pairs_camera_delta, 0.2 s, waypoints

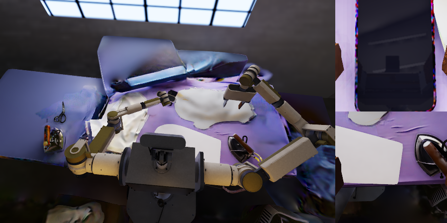R 387 -36 1081, -3 51 86, 99 12 -4, 84. L 14 -105 1545, 16 7 98, 92 36 -17, 84. Camera 1323, 2 -49 -87

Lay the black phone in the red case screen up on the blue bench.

R: rotation rx=-0.1 ry=+0.0 rz=+0.0 | L: position x=-1 y=+2 z=-1 rotation rx=+0.0 ry=+0.1 rz=+0.0 grip=+1
